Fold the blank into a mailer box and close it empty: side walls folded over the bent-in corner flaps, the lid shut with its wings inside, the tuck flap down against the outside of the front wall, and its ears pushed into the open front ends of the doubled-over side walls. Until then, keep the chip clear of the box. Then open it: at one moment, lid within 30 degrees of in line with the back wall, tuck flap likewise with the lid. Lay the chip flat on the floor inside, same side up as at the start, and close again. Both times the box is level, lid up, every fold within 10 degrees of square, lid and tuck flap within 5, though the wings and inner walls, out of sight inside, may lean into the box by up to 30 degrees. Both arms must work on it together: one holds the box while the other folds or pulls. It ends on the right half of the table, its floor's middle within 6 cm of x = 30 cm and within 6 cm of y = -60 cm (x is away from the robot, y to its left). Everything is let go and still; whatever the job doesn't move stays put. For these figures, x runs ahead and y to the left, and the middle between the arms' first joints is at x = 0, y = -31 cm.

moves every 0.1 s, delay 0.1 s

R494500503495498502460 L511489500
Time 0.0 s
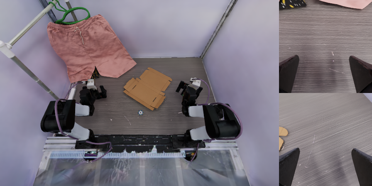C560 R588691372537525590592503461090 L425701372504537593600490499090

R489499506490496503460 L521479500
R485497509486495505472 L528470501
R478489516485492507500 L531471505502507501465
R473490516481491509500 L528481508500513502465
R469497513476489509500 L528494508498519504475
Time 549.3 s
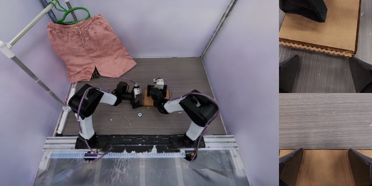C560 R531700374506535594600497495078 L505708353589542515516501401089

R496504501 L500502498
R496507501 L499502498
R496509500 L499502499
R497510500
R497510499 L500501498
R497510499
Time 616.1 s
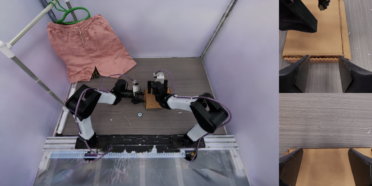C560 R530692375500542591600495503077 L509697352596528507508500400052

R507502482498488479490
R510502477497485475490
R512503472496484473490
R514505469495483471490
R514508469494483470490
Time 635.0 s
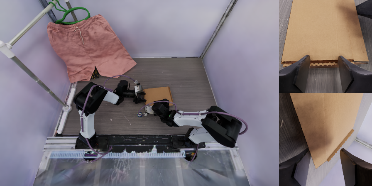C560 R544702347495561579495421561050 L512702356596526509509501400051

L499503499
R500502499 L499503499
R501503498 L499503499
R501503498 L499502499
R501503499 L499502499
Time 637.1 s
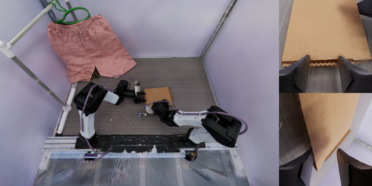C560 R544702347495561579494421561035 L512702356596526509509501400051

R500502495500498500490 L499502499
R498500496500497501490 L499503499
R498499497500497501490 L499502500
R498499498500498501490 L499503499
R497498498500498502490 L499502499
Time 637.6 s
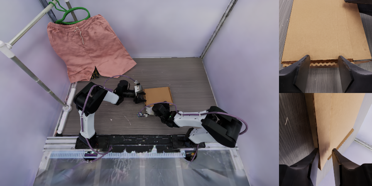C560 R545703346495562578492421561018 L512702356596526509509501400051

R497498499500498502494 L499503499
R497499499 L499502500
R497499499 L499503499
R498501499 L499503499
L499502499
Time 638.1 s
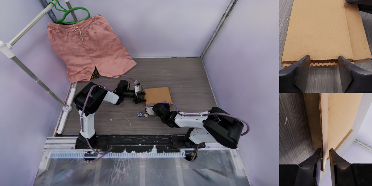C560 R544702345493561579492421561012 L512702356596526509509501400051

L499503499
L499503499
R500500500500500500495 L499502499
R500500500500500500495 L499503499
R500500500500500500495 L499502499
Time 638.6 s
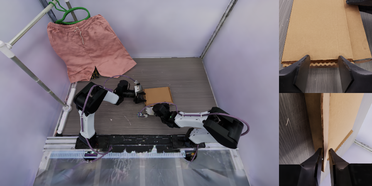C560 R544703345492562578492421561005 L512702356596526509509501400051

R500500500500501500495 L499502499
L499503499
L499502500
L499503499
L499503499
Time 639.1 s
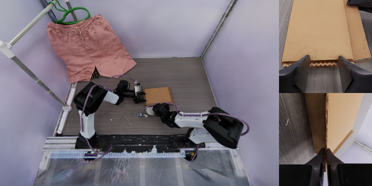C560 R544702345492561579493421561001 L512702356596526509509501400051

R501500500500500500506 L499502500
L499503500
L499502500
L499502499
L499502499
L499503499
L499502500
L499502500
L499503499
L499502499
L499503499
L499502500
L499503499
L499502499
L499503499
L498498499498499502500
L498493498497499502500
L498486499497499502500
L500479500499500501500
L501479502
L503479505503500498500
L504479507504500497500
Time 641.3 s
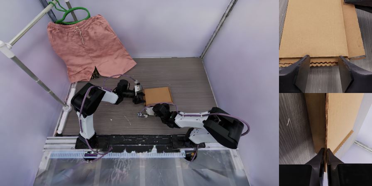C560 R544703345492562578493421561001 L510702354595531508509496401051

L505479508505500497500
L505479508505499497500
L506479509505499496500
L504479510505498496500
L503481510506497496500
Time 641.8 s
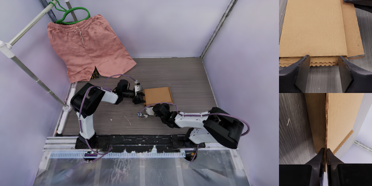C560 R544703345492562578493421561001 L510702354595531507509496401051

L501482510506497496500
L500484510506496496500
L500486509506497496500
L502489508506497496500
L503491508505498496500
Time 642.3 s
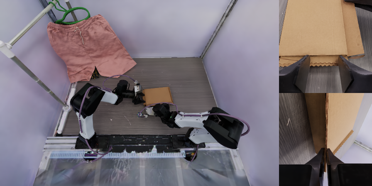C560 R544703345492562578492421561001 L510702354595531509510497401051

L503494508504498496500
L503494508504498497500
L503494508503498497500
L503494508503498497500
L503494508503498497500
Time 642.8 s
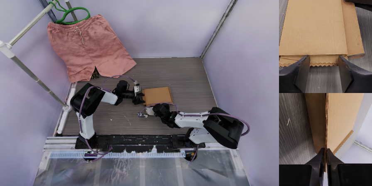C560 R544703345492562578492421561001 L510702353595530509511497401051

L503494508503498497500
L503494508503498497500
L503494508503498497500
L502494507503499498500
L502494506503499498500
L502494505503500499500
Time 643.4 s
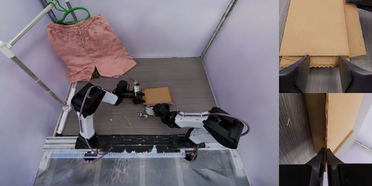C560 R544703345492562578492421561001 L510702354595529511512497401051

L501494504503500499500
L501495503
L501495503
L501495503
L501495502
L501495502
L502496502
L502496502
L502496502
L501496501
L501497500
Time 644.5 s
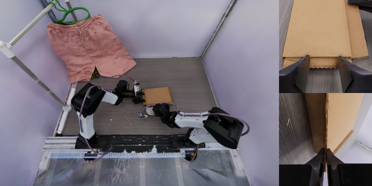C560 R544703345492562578492421561001 L510701356595528512512499401051

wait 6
L501500499
L501502499
L501504499
L501506498
R500500500500501499500 L501507498
R501501499 L500507497
R502497499499501498500 L500508497
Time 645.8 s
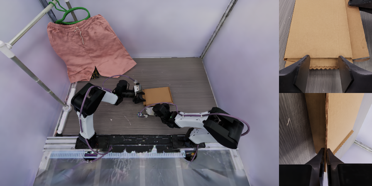C560 R544703345492562578492421561001 L510701356595527512512501401051

R502494499 L499509497
R501489499499500498500 L499510496
R500483501 L499510497
R498478503 L499510496
R497476505 L498511496
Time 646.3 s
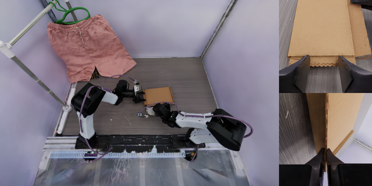C560 R545700345494563578490422562001 L511701356596527512512502401051

R497481504 L498509496
R497484504 L498507497
R498487505 L498504497
R498487506 L498503498
R498486507 L499502499
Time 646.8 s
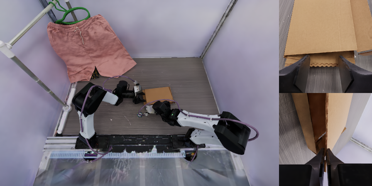C560 R544695346494563578490422562001 L510702356595527512512501401051

R497486506501499502500 L499502499
R497486506 L499502499
R497489505 L499502499
R496491505500499503500 L499502499
R495493505500500503500 L500502499
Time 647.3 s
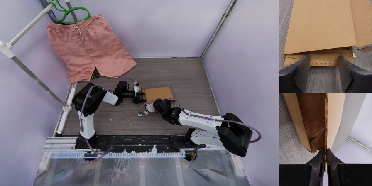C560 R544691347494562578490422561001 L510702356595527512512501401051

R495494504500500503500 L500502499
R495494504501500503500 L499502499
R495495504501499503500 L499502499
R495495504501499503500
R495495504501499503500 L499502499
R495495504501499503500
R495496504501500503500
R495495504501500503500
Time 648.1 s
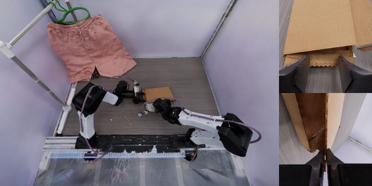C560 R544691347494562578490422562001 L510702356595527512512501401051

R495496503501500503500
R495497502
R496498501
R496498501
R496498501
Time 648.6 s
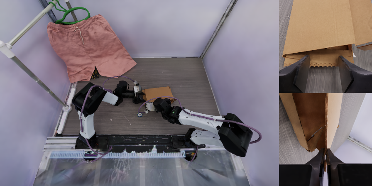C560 R544690348494562578491421561001 L510702356595527512512501401051

R496499501
R496499501
R496499501
R497499501
R499494503498498500500
R502489505495497499500
R502483509491497498500
R501481510487497497500
R501485509482496495500
R502493506477496493500
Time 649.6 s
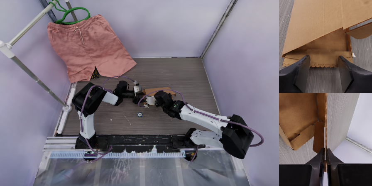C560 R542679355491563577495423563001 L510703356595528512512500401051

R505500506472496491500
R507503505470496490500
R507503507469496490500
R508504506470496491500
R508506506471496491500
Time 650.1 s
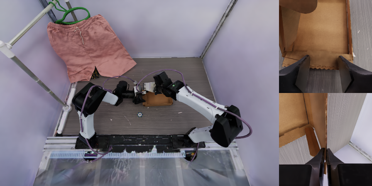C560 R540671366492580560494439579001 L510703355595528512512500401051

R509507504474496491500
R510509499478496492500
R510510496481497492500
R511510493484497493500
R510510495486498493500
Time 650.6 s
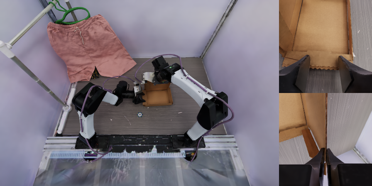C560 R539669374492588546493453588001 L510703355595528512512500401051

R511510495488498493500
R511510494488498493500
R511509494489498493500
R511509493490498493500
R511509493492499494500
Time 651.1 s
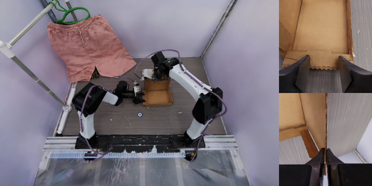C560 R538668377493591542493458590001 L510703355595528512512500401051

R511508494494499494500
R511508493495499494500
R511508493495499494500
R511508492494499494500
R511508492494499494500
R511508492494499494500
R511508492495499494500
R510508492495499495500
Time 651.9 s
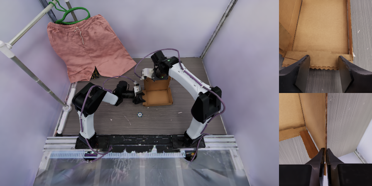C560 R538668378493591541493459591001 L510703355595528512512500401051

R509508492495499495500
R509507492495499495500
R508506494496499495500
R506505495497499496500
R504504497498500497500
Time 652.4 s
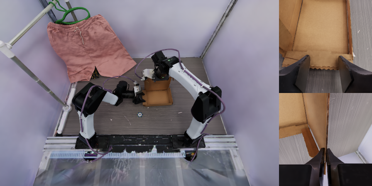C560 R540669376494592538491461592001 L510703355595528512512500401051

R503503498
R502503500
R501502500
hold
hold
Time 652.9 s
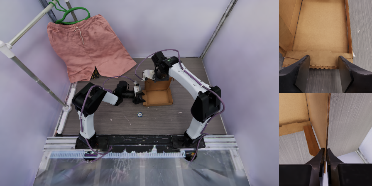C560 R541670376496593537490463592001 L510703355595528512512500401051

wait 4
R499501506499501501500
R499502513497502502500
R498502521498502502500
R496501526499501503500
R497501517499501503500
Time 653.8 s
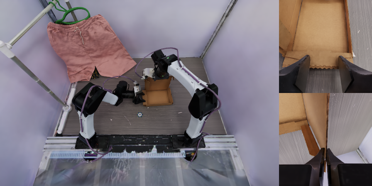C560 R541671381498593537491463593001 L510703355595528512512500401051

R496501515499500503500
R496501513499500503500
R496502513499500503500
R496501511499500503500
R497501509499500504500
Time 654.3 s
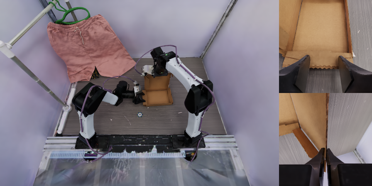C560 R540672387498593537492463593001 L510703355595528512512500401051

R497501509499500504500
R497501509499500504500
R496501510499500504500
R496501509499500504500
R497500506499500504500
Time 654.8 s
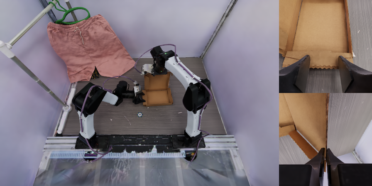C560 R540673390499593537492463593001 L510703355595528512512500401051

R497498503499500504500
R497498501499500504500
R497498501499500504500
R497498501499500504500
R497498501499500504500
R497498501499500504500
R498498501500500503500
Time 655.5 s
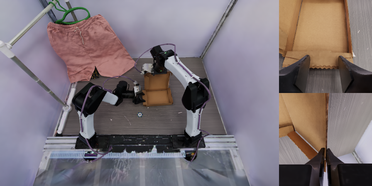C560 R540673391498593536492464593001 L510703355595528512512500401051

R498498500
R498498500
R499498500
R499498500
R499498499
R499498499
R499498499
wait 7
L500494499499500500500
L500489498498500501500
L500481499
L501473500500500500500
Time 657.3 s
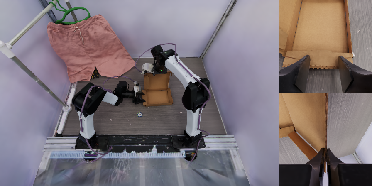C560 R540673391497593535492464593001 L509703355595530512513498401051

L503474501
L506473505505501496500
L507473510507499495500
L508473514508498494500
L507473515506490496520
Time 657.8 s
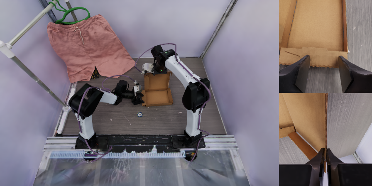C560 R540673390497594535492465593001 L508703353593534511514493401051

L507473516505482497520
L507474515504476498514
L507474511504475498500
L508471513505474498500
L508471514505473498500
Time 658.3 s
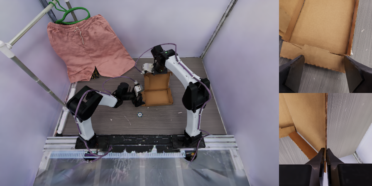C560 R540673390497594535492465593001 L507704354585543531538491408071

L507471514504472498500
L505472514504472498500
L504473514503471497500
L503473513503471497500
L502474513503470498500
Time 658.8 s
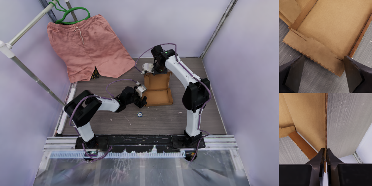C560 R540673390497594535492465593001 L508704353568550553564493423071

L501475513502469498500
L502475514502470498500
L503474514502470498500
L503474514503470498500
L504474513503470498500
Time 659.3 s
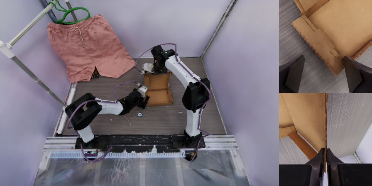C560 R540673390497594535492465593001 L506704353544558569585498448071

L505474512503470498500
L506477511502471498500
L506480510502471498500
L504483508501471498500
L504484507502471499500
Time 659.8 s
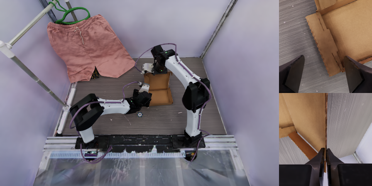C560 R540673390496593535492464593001 L506702353516562577597504476071

L503484505502471499500
L507482506503473498500
L511481507503474497500
L513483510504482495500
L514486511506489494500
